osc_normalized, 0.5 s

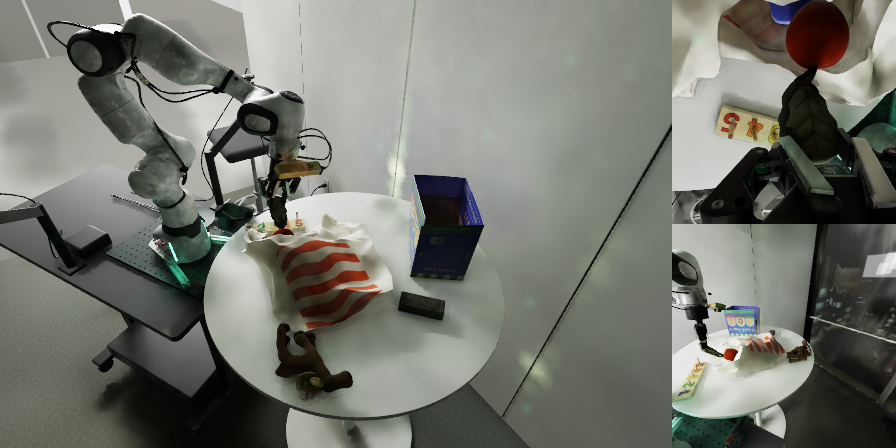R 280 160 168, -17 -16 -97, -45 -86 22, 46. Camera 941 -609 857, -39 68 -62, 87 50 0

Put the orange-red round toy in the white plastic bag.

[0.268, -0.175, -0.157, -0.221, -0.284, 0.139, 0.85]
